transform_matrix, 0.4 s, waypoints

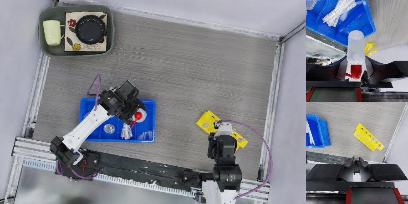R 178 -273 271, 52 9 -85, 16 -99 0, 16. L 241 50 205, -4 -30 -95, 90 -42 10, 56. Camera 147 -22 1526, 12 1 -99, 18 -98 1
right matrix: 0.837 0.164 0.522 0.178 0.138 -0.986 0.090 -0.273 0.529 -0.004 -0.848 0.271; gripper: 0.016
left matrix: 0.426 0.904 -0.036 0.241 0.857 -0.416 -0.304 0.050 -0.290 0.098 -0.952 0.205; gripper: 0.056

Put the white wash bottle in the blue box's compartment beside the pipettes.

right matrix: 0.838 0.166 0.521 0.178 0.139 -0.986 0.091 -0.273 0.529 -0.004 -0.849 0.271
left matrix: 0.337 0.936 -0.099 0.232 0.882 -0.351 -0.314 0.035 -0.328 0.018 -0.944 0.205; gripper: 0.016
